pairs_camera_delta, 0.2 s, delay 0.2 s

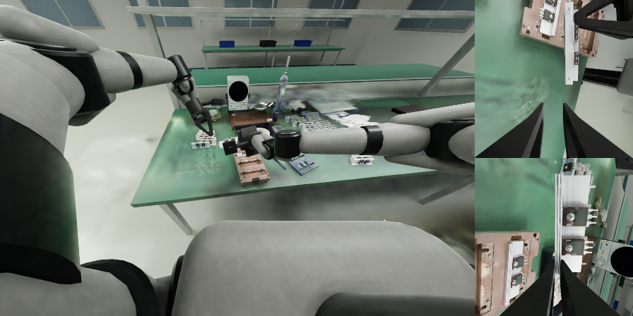R 10 -64 554, -45 -4 89, -24 -95 -17, 5. L -111 -101 542, 45 82 35, 34 21 -92, 19. Base. Camera 475, 0 -70 -72

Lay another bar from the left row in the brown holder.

R: position x=+18 y=+10 z=-1 rotation rx=-8.2 ry=+1.9 rz=+1.1 grip=-5 | L: position x=-25 y=-4 z=+24 rotation rx=+5.9 ry=+1.5 rz=+3.9 grip=+1 | base forward=+0 left=+0 turn_left=+0.0
